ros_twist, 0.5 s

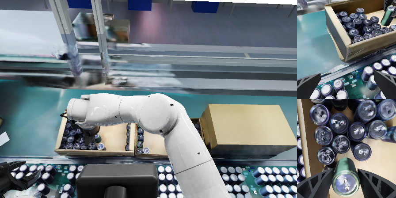R 414 188 217, 18 8 -98, 98 -8 17, 35. L 257 418 227, 75 -28 -60, -37 -93 -3, 90. Camera -29 -38 951, 69 -3 -73, 0 -100 3

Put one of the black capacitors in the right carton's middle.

right_twist: {linear: {x: 0.038, y: -0.144, z: 0.102}, angular: {x: 0.05, y: -0.01, z: -0.29}}
right_gripper: {position: 0.022}
left_twist: {linear: {x: 0.000, y: 0.000, z: 0.000}, angular: {x: 0.00, y: 0.00, z: 0.00}}
left_gripper: {position: 0.090}
